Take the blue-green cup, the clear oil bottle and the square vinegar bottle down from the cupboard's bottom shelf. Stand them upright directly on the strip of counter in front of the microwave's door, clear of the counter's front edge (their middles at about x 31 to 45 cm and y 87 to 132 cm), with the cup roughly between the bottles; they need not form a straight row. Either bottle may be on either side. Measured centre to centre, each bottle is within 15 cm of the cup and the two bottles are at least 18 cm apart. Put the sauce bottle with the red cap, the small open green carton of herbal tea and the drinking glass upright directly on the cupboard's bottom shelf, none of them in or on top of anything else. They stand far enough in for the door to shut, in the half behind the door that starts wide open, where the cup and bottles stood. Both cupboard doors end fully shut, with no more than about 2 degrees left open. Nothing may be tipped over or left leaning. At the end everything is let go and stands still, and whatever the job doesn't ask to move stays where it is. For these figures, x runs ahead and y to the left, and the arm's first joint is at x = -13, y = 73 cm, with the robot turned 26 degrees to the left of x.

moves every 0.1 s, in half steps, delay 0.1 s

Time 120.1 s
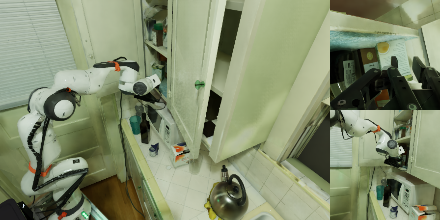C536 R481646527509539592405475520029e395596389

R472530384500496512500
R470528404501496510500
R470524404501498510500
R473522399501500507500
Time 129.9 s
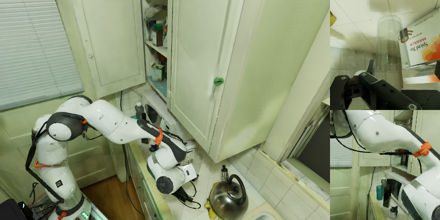C536 R537715402537564567415494552088e421600377

R531542510518490484500e562540507
R528530511517492486500
R526518512516496488500
R520510513516496491500
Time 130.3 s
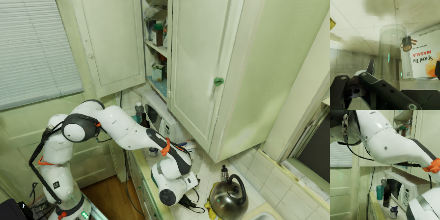C536 R539724401537559572412498547088e430606380

R516506513516498491500
R512504511516498491500
R510504510515498490500
R510504510514498492500
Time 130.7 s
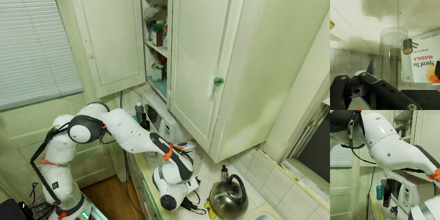C536 R540727402537556574410500544088e434609381

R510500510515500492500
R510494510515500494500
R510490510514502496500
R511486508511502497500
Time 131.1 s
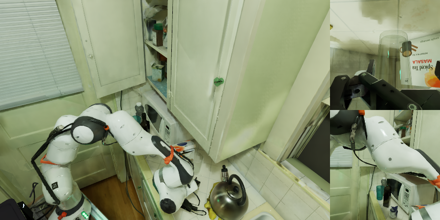C536 R540729402537554576410501543088e435610381

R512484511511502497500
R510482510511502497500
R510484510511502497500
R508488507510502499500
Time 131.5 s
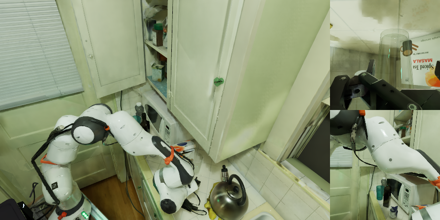C536 R540728403537553577410500543088e436610381

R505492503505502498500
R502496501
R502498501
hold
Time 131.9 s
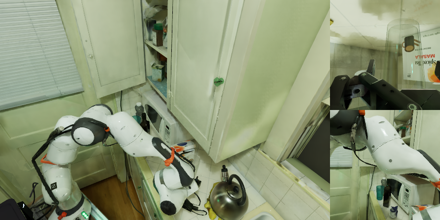C536 R541728403538550578410500544088e436611380

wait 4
R502522508500492500500
R506544515500484500500
R513556526500480500500
R520566531499478502500
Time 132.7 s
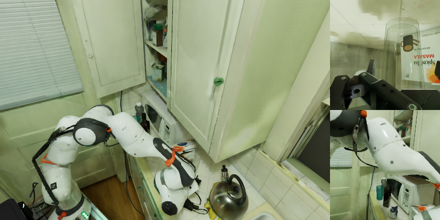C536 R542730405535549580408500540088e439613381

R522558539496484503500
R524548545496488503500
R522534548497492501500
R523524549
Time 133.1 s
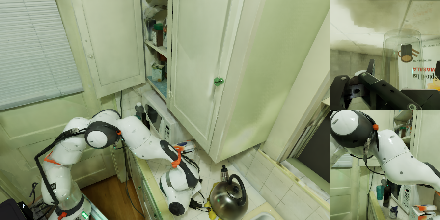C536 R544737412529549582406500534088e444619383

R519516533
R519514528
R516514525
R515514526
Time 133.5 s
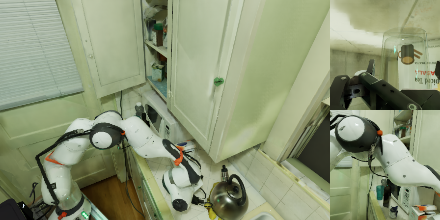C536 R546738417529548583405501532088e446622385

R512514520495502504500
R511516517494502503500
R512516516493504505500
R514516517493504505500
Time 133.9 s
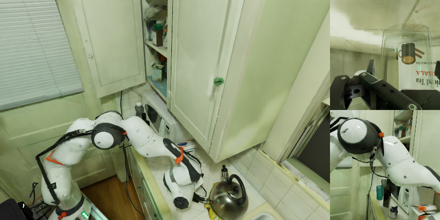C536 R547738420528547584405501531088e446623386

R506512515493504505500
R500510512494504503500
R498510508494506503500
R498508504494506503500
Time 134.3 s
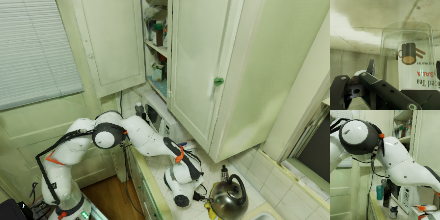C536 R547738423528547584405501531088e446623387

R498510499494504503500
R496510498495504504500
R496508498495504504500
R496508498495504504500
R496508498495504504500
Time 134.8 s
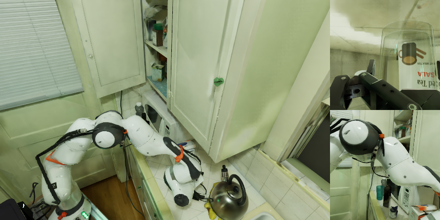C536 R548739422528548583405501532088e446623387

R496506500495504504500
R496504500
R496500498
R497496496
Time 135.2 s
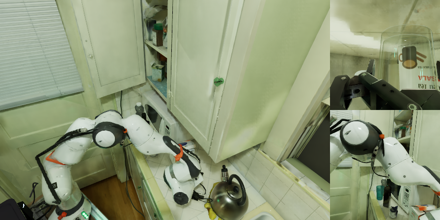C536 R547740423528550582406500533088e446623388

R498494495
R500494496
R498494499
R497494501
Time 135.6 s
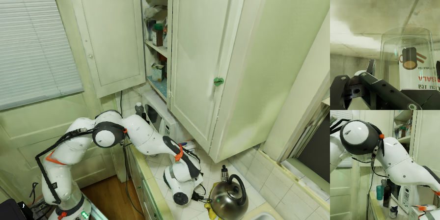C536 R547740422529551581406500533088e446623388

R496494503
R498496504
hold
hold
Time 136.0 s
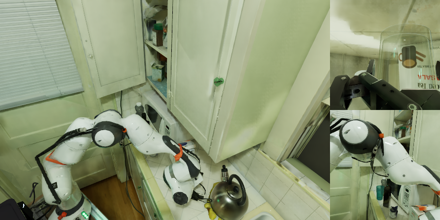C536 R547739423529550582406500533088e445623388

hold
hold
R501500498500498500460
R501500498500498500460
R500500500500498500460
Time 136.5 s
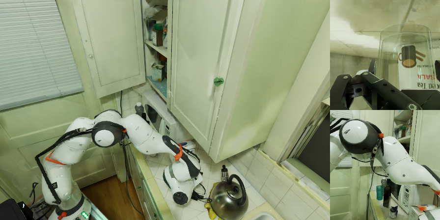C536 R547739422529550582406500533081e445622388

R500500500500498500460
R500500500500498500460
R500498500500498500460
R498484499
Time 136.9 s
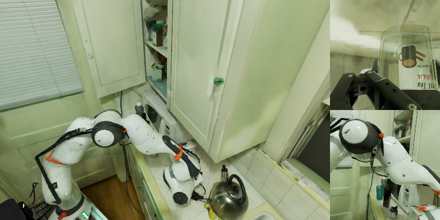C536 R547739422529550581406500534077e445622388

R499470497
R498454495
R498442495
R496446498
R493458501
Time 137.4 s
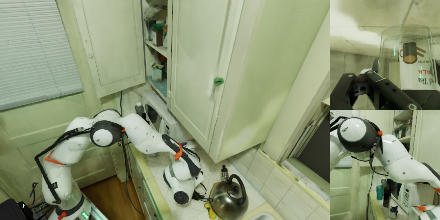C536 R548736421528551581406500533077e444621387

R492472502
R492482502
R492486502
R495486502
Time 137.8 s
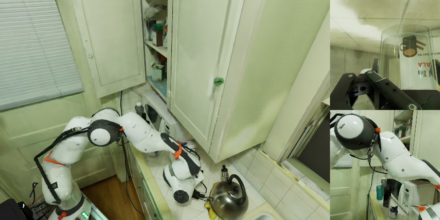C536 R547734421528551581406500533077e443619387

R496484503
R497486501
R500492500
R500498500
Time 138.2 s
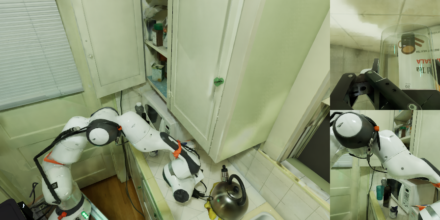C536 R547732422528550582405500533077e442618386

hold
R500504500
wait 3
R483488489
R464476478
R437454461
R415432451
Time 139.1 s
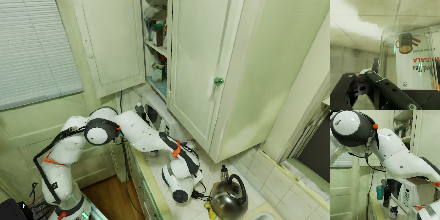C536 R543731419527551581405499533077e439615385

R393412449501498498490
R379400450
R370392468502496496490
R365388484
